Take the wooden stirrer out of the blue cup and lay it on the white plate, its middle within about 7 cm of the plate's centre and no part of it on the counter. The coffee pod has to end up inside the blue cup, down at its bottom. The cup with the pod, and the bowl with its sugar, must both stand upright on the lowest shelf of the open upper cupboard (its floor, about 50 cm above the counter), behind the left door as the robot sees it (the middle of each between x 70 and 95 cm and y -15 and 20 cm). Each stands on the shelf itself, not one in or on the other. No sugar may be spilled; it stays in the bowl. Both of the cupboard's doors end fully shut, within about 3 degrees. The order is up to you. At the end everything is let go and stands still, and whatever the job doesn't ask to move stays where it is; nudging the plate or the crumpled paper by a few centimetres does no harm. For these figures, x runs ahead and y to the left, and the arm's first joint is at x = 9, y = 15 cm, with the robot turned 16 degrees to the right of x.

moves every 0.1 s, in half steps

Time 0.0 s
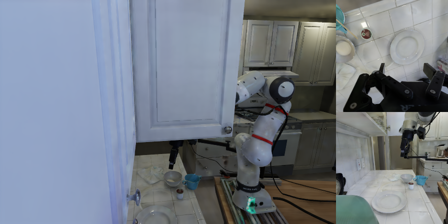C515 R505632457483597481483478404089e628528469

R505506508502492499500
R509514518501484497500
R518524533501470494490
R524534546504460491490
R529538555504452488486
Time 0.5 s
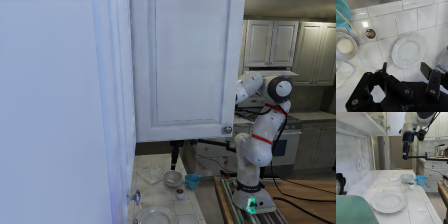C515 R507635461487597479496479402078e626528470

R530540556504448488494
R529540555504446488489
R528536556504446488494
R525534555506446487489
R523532556506446487494
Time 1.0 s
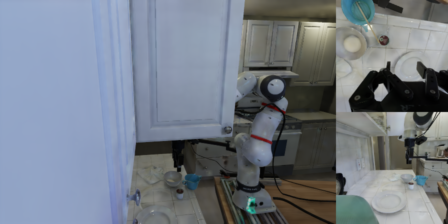C515 R513644471499598480525481405062e621527472

R521532557506446487489
R521534560504446488494
R522534562504446488489
R521532560504446488494
R514520545504460488500
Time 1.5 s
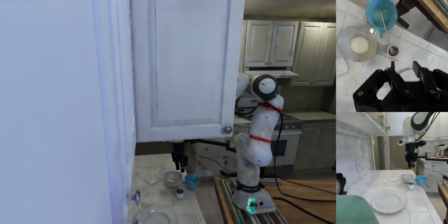C515 R519651481509598484553481417047e615527474

R511516540504464488494
R509514537504468491494
R510514539504468491500
R508510532502474492500
R506506529502478492500
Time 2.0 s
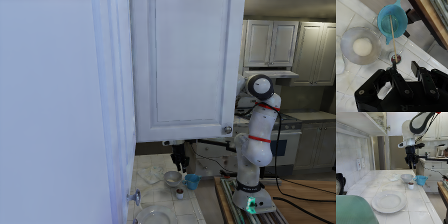C515 R521655486515598488566481427041e610527474

R505504527503480493500
R505502527503482493500
R505502527503482493500
R503500524501486494500
R502500522501486494495
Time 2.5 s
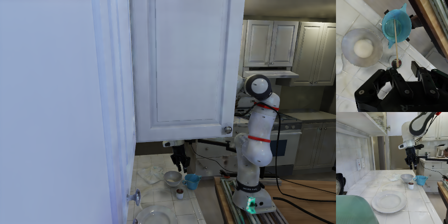C515 R523657488518598490571480433040e608527474

R502498522501486494495
R501496521501490494500
R499494517502492496500
R498494515502494496500
R497492514502496496500
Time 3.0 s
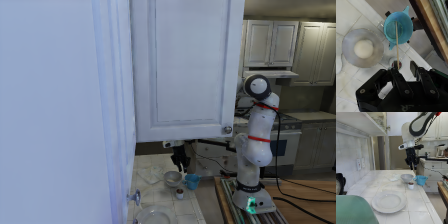C515 R523658489519598491574480436035e608527474

R497492514
R498492513
R497494511
R499496506
hold
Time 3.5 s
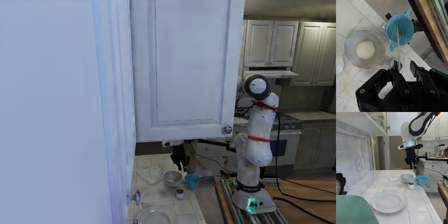C515 R523657491520598492574479436035e607527474

hold
hold
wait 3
R503524501
R506546501500504500500
R504548500
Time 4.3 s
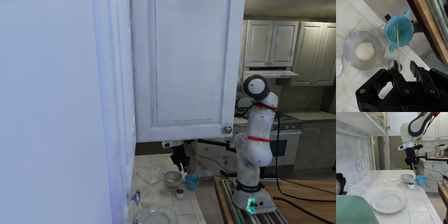C515 R523659491522597492574478436035e605527474

R505558497
R505558492
R504556491499504506500
R504550488497504507500
R502542487497504507500
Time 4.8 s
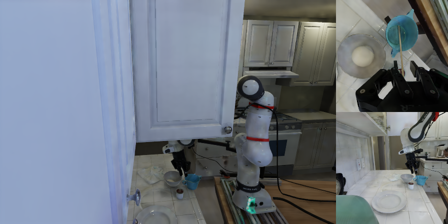C515 R525667492523597493573478436035e599527474

R502534487495504508500
R499530487495504508500
R500530486495504508500
R500530486495504508500
R500530486495504508500
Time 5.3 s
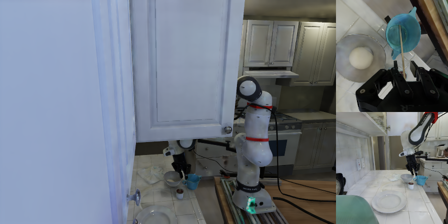C515 R526671492523597493573478436035e596528474

R500524486497504507500
R499518487497504507500
R497512488497504507500
R497510488495504508500
R497510488495504508500
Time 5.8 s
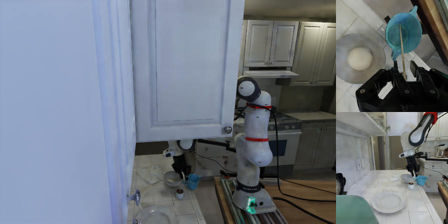C515 R526673491523597493573478436035e595528474

R497510488495504508500
R499508491496504505500
R500504493
hold
hold
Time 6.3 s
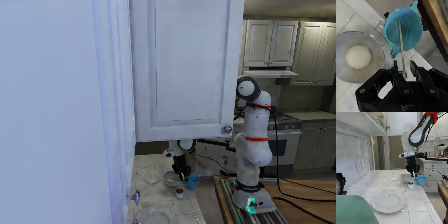C515 R526674490521597491573478435035e595528474

hold
hold
R500498500500500500465
R500498500500500500465
R500498500500500500468
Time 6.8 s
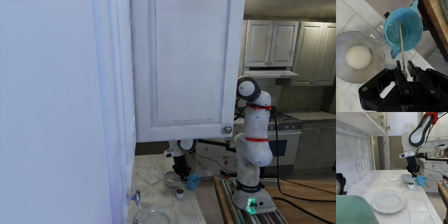C515 R525674490521597491573478435018e595528474

R500498500500500500477
R500498500500500500486
hold
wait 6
R497474499
R496448498
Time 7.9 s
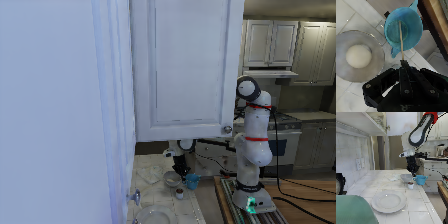C515 R525673490520598491573479435004e596528474

R492406491
R487368487
R480386479497514492496
R476418473494526487496
R472466466490538480496
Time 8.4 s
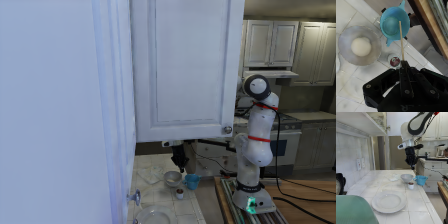C515 R522656486519597485569476432004e606527474

R466500457484544475496
R459518453482546471496
R453528454483548468496
R448530454483548468496
R446530456483548468496
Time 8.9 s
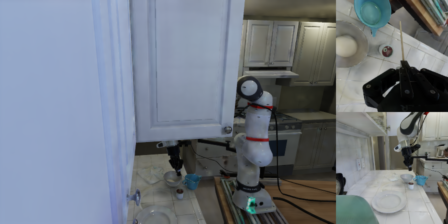C515 R515657476523591465544459420004e595528473

R446528456483548468496
R448526457481548469496
R449526456481548469496
R450526458481548469496
R450526458481548469496
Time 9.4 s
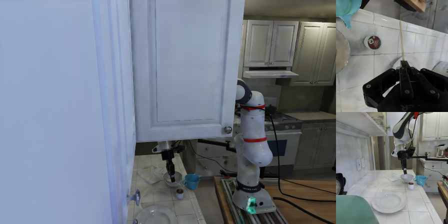C515 R507660467521582447513444418004e582531472

R450526458478548469496
R453526459478548469496
R453526459478548469496
R453526459478546469496
R454526456478546469496
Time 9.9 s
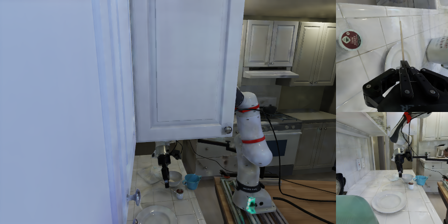C515 R498663458512571431482433428004e573535472

R454528456477546470496
R455530455477546470496
R456536456477546470496
R458540455477544470496
R456554452482532476496
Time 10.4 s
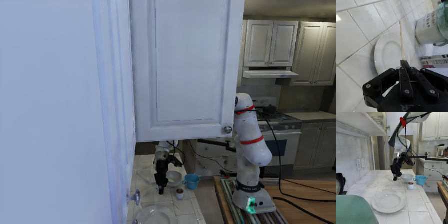C515 R490667450498560420456428447004e566539472

R456566452488518481496
R454574453494508487496
R459568464498504489496
R463566471501502490496
R469560477501502490496
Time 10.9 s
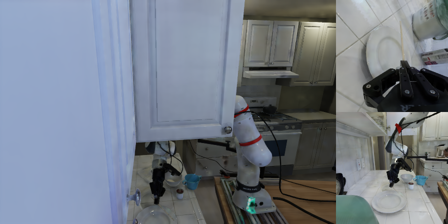C515 R485675443496557418450428452004e558545470

R474556481502502492496
R478552483500502493496
R481548484500500493496
R483544487501500494496
R486536490
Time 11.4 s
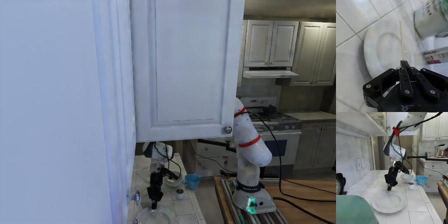C515 R482680440497557418449428452004e554549469

R486536490
R488536489
R487538487
R490536487
R492532491
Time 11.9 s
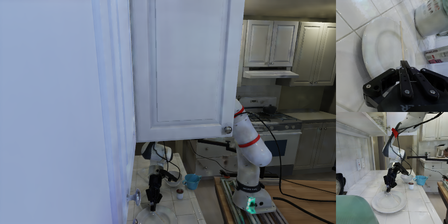C515 R480682439496557418449428452004e552550469

R494530494
R495526496
R497522495
R498516497
R498508497
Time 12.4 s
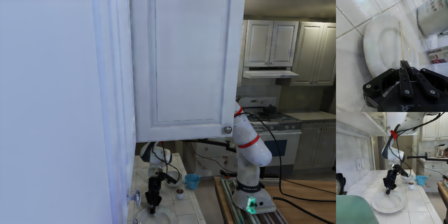C515 R480686438498557418449429452004e550552469

hold
R498496501
R501494502
R501494502
R503494501
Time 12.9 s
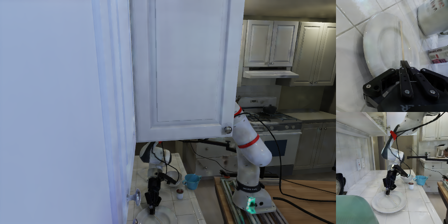C515 R480686438498557418449429452004e550553469

R503494501
R503494501
R503494501
R503494501
R503496501
R503496501
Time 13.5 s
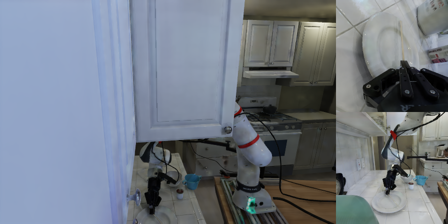C515 R479686438497557418448429452004e550553469

R503498501
R504498502
R506500501
R506500501
R506500501
R504500500
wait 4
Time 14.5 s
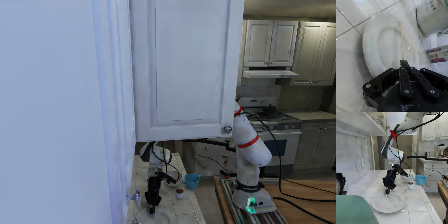C515 R480685438497557418448429452004e550553469

R502500499500500500514
R502500499500500500514
R500500500500500500513
hold
hold
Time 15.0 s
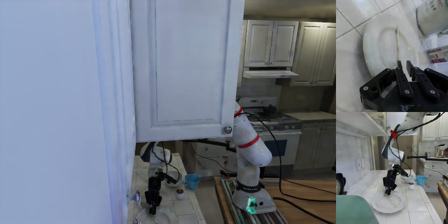C515 R480685438497557418448429452018e550552469

hold
hold
hold
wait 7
R500480512
R499458522
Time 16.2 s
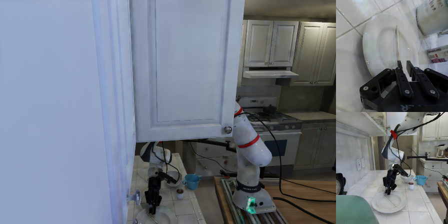C515 R479685439497557418448429452018e551552469

R509424544500500500508
R522398562499498498508
R542404568511498495513
R557420566522496491507
R574446555533496489513
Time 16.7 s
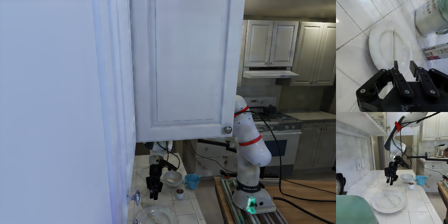C515 R482672451498563423448433447035e560543472

R581468546542496488508
R587484545549496488514
R591490545549496488508
R593492548550496490514
R593492551550496490508
